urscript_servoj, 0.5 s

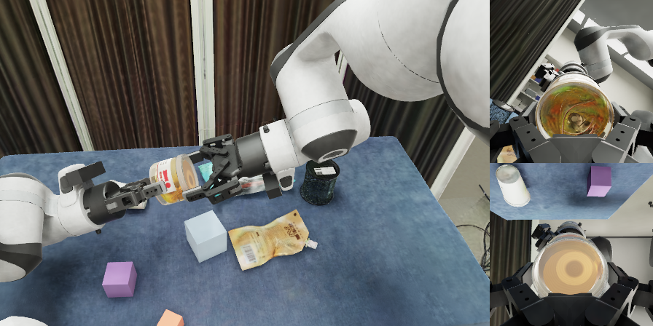R joints 22 6 -8 -139 86 111 -7, 423 73 235, -9 94 -34, -100 -9 1, 85. L joints 45 35 -27 -137 -74 81 85, 422 108 225, 8 -93 35, -83 13 54, 81. Camera -57 -3 722, 73 -5 -68, -4 -100 3
servoj([0.3910, 0.1029, -0.1333, -2.4262, 1.5071, 1.9382, -0.1256]) # right
rq_move(0) # right
servoj([0.7941, 0.6050, -0.4651, -2.3896, -1.2987, 1.4083, 1.4754]) # left
rq_move(13) # left

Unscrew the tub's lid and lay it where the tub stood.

servoj([0.3910, 0.1026, -0.1356, -2.4308, 1.5071, 1.9384, -0.1248]) # right
servoj([0.7958, 0.6062, -0.4668, -2.3905, -1.2944, 1.4183, 1.4748]) # left
rq_move(133) # left
